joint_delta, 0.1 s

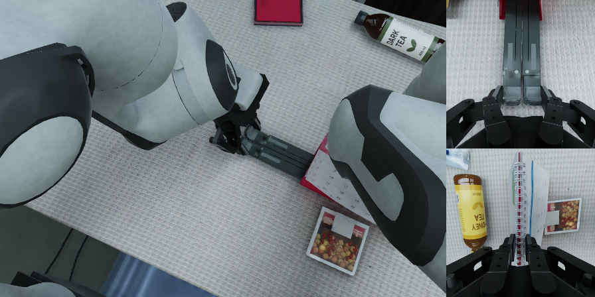R joints 1 -3 10 -142 1 140 58, 459 -169 179, 0 1 -100, -100 6 0, 13. L joints -11 24 -6 -135 -60 152 87, 464 64 28, -2 -45 -89, -100 5 0, 49. Camera 128 -34 885, 32 14 -94, 41 -91 0

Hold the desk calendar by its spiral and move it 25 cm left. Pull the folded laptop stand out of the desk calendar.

R500499499500500498490487 L517490504488496490520460
